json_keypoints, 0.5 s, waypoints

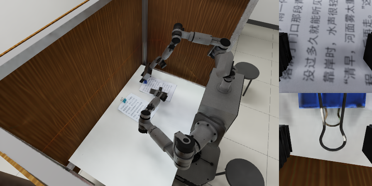R 555 -256 46, 43 13 -89, -29 96 -1, 72. L 337 -190 20, 7 -62 -78, -99 -11 0, 72. Camera 93 682 1207, 28 -53 -80, -89 -46 0
{"right": {"points": [504.0, -271.4, 153.0, 569.0, -300.0, 45.9, 541.9, -212.1, 45.5]}, "left": {"points": [328.1, -115.8, 113.7, 291.0, -195.0, 19.4, 382.5, -184.7, 19.8]}}

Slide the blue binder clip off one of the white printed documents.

{"right": {"points": [504.9, -270.8, 153.5, 559.3, -265.0, 46.2, 553.4, -245.9, 46.1]}, "left": {"points": [328.2, -115.8, 113.6, 291.3, -195.1, 19.4, 382.7, -184.7, 19.8]}}
